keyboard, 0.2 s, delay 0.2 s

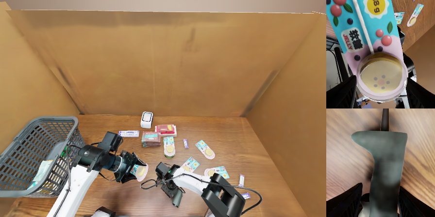R 53 887 207, 0 100 0, 68 0 73, 49. L -103 603 212, 67 75 2, 53 -49 69, 64. Camera 913, 1 71 71, 100 -1 0

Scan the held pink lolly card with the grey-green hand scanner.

R> a1 r3 w1 x7 L> x6
